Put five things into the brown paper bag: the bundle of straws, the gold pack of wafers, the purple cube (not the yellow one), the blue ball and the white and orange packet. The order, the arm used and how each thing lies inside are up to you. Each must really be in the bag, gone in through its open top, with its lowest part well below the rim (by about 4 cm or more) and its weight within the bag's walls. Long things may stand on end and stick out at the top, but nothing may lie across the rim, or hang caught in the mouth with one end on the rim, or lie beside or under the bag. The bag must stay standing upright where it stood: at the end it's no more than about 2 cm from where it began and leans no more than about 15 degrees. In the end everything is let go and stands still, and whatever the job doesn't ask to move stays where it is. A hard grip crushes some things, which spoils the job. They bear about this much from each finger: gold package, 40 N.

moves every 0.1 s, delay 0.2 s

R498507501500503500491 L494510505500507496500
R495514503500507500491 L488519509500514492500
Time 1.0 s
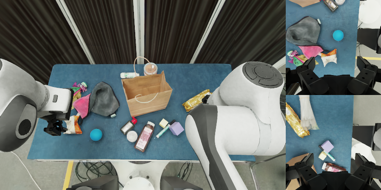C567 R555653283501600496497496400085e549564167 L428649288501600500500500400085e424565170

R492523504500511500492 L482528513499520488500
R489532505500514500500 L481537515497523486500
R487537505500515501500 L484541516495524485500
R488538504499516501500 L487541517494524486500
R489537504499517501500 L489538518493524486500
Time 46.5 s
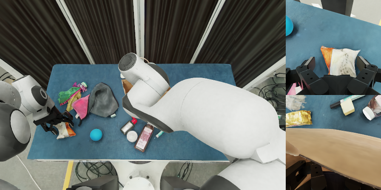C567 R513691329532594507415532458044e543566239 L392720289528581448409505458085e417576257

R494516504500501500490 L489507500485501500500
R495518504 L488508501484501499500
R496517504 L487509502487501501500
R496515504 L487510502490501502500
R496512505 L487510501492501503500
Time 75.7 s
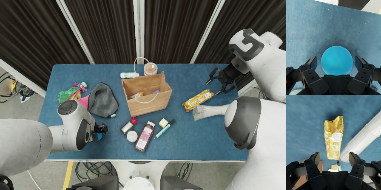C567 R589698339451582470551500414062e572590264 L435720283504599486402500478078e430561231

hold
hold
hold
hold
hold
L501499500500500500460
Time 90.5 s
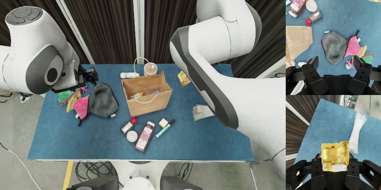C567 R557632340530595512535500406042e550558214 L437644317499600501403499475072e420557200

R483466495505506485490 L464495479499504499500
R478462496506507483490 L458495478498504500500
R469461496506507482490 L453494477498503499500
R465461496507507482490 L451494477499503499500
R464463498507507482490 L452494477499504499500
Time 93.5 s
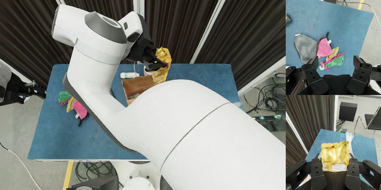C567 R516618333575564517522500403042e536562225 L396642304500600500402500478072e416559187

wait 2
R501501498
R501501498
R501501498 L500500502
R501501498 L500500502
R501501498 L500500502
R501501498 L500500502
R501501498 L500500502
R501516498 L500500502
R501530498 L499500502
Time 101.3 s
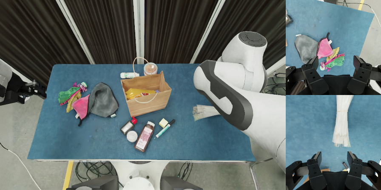C567 R574672321496600498513499401054e555558216 L396642305500600499403500478072e416559188

R534519501498500519500
R530516502498500518500
R534516503498500518500
R536517504499499518500
R533517505499499518500
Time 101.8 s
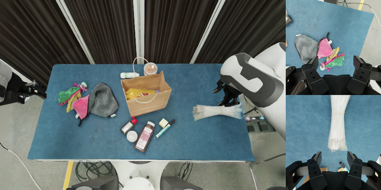C567 R587680317475597496511499401054e559561225 L396642305500600499403500478072e416559188

R536519505499499518500
R537520505499499518500
R536519506500499518500
R527514508501499513500
R522512509501499511500
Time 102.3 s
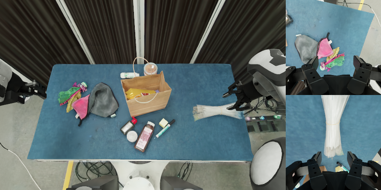C567 R602688314454588493509497400054e567567238 L396642305500600499403500478072e416559188

R516510510502499510500
R513507510502499510500
R513506509503499509500
R513505508503499508500
R511503508503499507500
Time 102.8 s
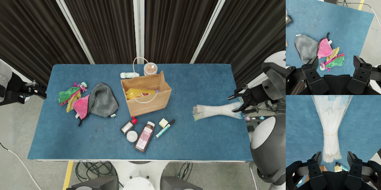C567 R608693314446584492509496400054e573573246 L396642305500600499403500478072e416559188

R509502508503499506500
R508501509504499506500
R508501509504499506500
R507501509504499506500
R505499509504499505500
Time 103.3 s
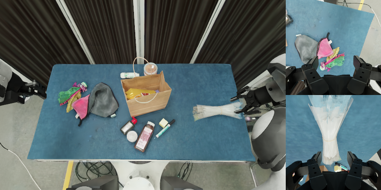C567 R612696313442581492508496400054e576577250 L396642305500600499403500478072e416559188

R503498509504499504500
R501496509504499503500
R500495509504499503500
R499494509504499503500
R500495507503499502500
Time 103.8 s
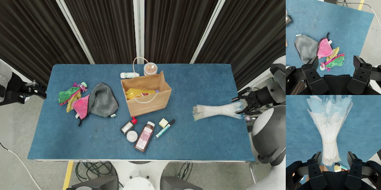C567 R613697314440579493508497400054e578579251 L396642305500600499403500478072e416559188

R501498504
R502500501
hold
hold
hold
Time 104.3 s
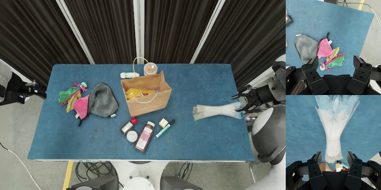C567 R613696316438578494509500400054e578580251 L396642305500600499403500478072e416559188

hold
hold
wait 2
R499514501500500500531
R499529502500500500531
R499529502500500499530
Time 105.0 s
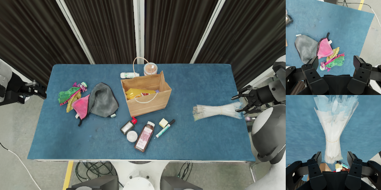C567 R613696316438578494509500400056e579581252 L396642305500600499403500478072e416559188

R501536503500500499517
R501535504500500498505
R501533505
R501529505
R501522505
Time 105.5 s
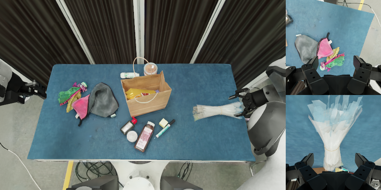C567 R612708315437578494509499400085e580585256 L396642305500600499403500478072e416559188

R502518505
R502515505
R503513505
R502513504
R502513504
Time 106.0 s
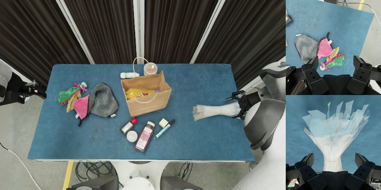C567 R612713315437578493509499400085e581588259 L396642305500600499403500478072e416559188

R502514504
R502513504
R502510504
R502507504
R502504504
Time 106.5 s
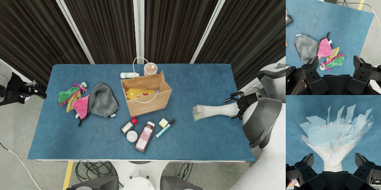C567 R612717315438578493510498400085e581590260 L396642305500600499403500478072e416559188

R503503504
R502502503
R501502501
hold
hold
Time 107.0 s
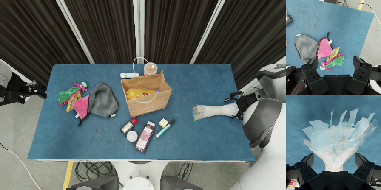C567 R613717316438579494509500400085e582590260 L396642305500600499403500478072e416559188

hold
R499500499500499500460
R499500499500499500460
R500500499500500500460
R500500499500500500460
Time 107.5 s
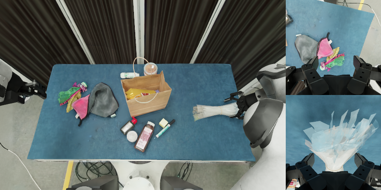C567 R613718317438579494509500400068e582590260 L396642305500600499403500478072e416559188

R500500499500500500460
R499501498499500500460
R499501499499500500460
R499501499499500500460
hold
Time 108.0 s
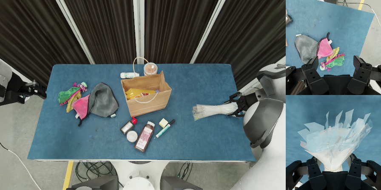C567 R613717317438579495509500400051e582590259 L396642305500600499403500478072e416559188

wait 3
R499485499
R499468499
R498445499500497496490
R497424498501495492490
R490410499502493487490
R487427497501495490490
R479428494502494488490
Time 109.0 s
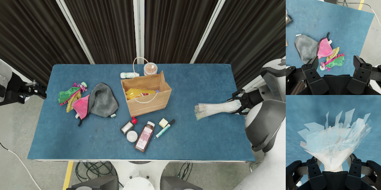C567 R615704318444582492514501401051e578584255 L396642305500600499403500478072e416559188

R474433491503492486490
R470431491504490482490
R464427493506489480490
R458424494508489479490
R454425494510488479490
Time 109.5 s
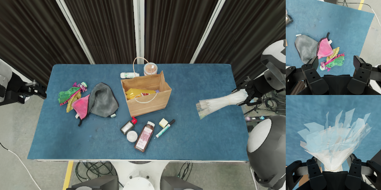C567 R607680320462592489527499404051e567569240 L396642305500600499403500478072e416559188

R452428494511488480490
R451432494512488480490
R451436494512488480490
R450440495513488481490
R450442495514487481490
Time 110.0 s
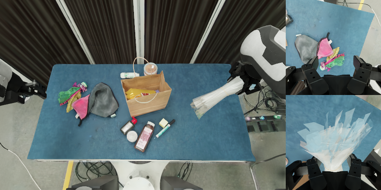C567 R590653322490599495544500410051e558559217 L396642305500600499403500478072e416559188

R450445496515487481490
R450446496516487482490
R449447497517487482490
R448448497517487483490
R447450498517487484490
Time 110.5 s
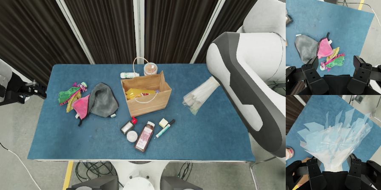C567 R568630325516598514562501422051e553557198 L396642305500600499403500478072e416559188

R445451498518487484490
R444453499519488485490
R443454500519488485490
R449461499517489488490
R455467499515491490490
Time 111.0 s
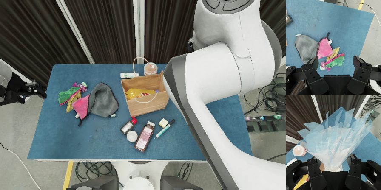C567 R547614328529589536575502434051e550558188 L396642305500600499403500478072e416559188

R462472499514492491490
R476480498511495494490
R474483499511495495490
R470484499512495494490
R466485499512495494490
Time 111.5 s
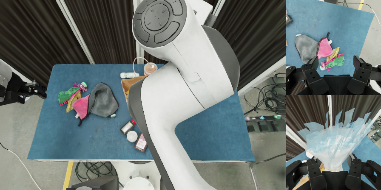C567 R530606330533579551583502444051e547559184 L396642305500600499403500478072e416559188

R470488497511496495490
R478497497509496496490
R486504498509497497490
R492508499508497497490
R494509498507498498490
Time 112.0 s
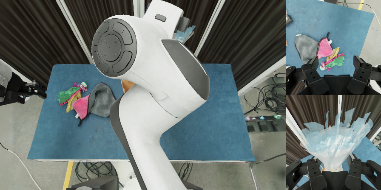C567 R517604331534571562587502451051e545559184 L396642305500600499403500478072e416559188

R496507498506499498490
R498504498506499498490
R498501498506500499490
R499501499506500499490
R500501499506500499490
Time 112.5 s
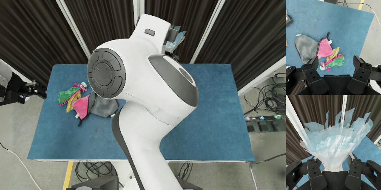C567 R514609331533568566589502454051e545559183 L396642305500600499403500478072e416559188

R500500499506500499490
R502498499505500499490
R504496499504501499490
R505494499504501499490
R506494499504501500490
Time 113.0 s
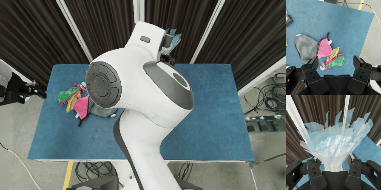C567 R512611331532566568590502456051e544559183 L396642305500600499403500478072e416559188

R506494499504501500490
R506494499504501500490
R505495498503501500490
R504495497
R503496496
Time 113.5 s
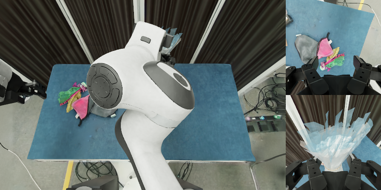C567 R513610332533565569589503455051e544559183 L396642305500600499403500478072e416559188

R501497497
R500499498
hold
hold
hold
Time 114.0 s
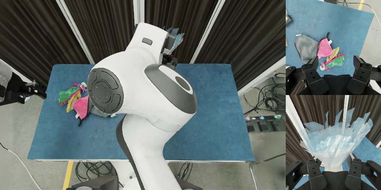C567 R513609331533563570589503455051e544560181 L396642305500600499403500478072e416559188

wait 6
R498515503
R497530504
R497531504
R498539503
R498542503
R499546502
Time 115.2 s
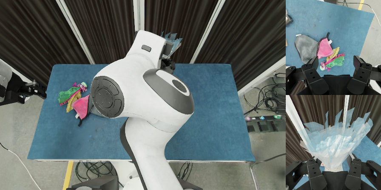C567 R513617331533563570589503455051e543559183 L396642305500600499403500478072e416559188

R499536502
R499537501
R499538502
R499541502
R499535502
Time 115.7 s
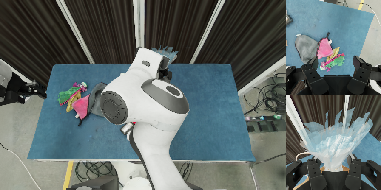C567 R513631331533563570589503455051e541559187 L396642305500600499403500478072e416559188

R499532502
R499527502
R499524503
R499522502
R499517502
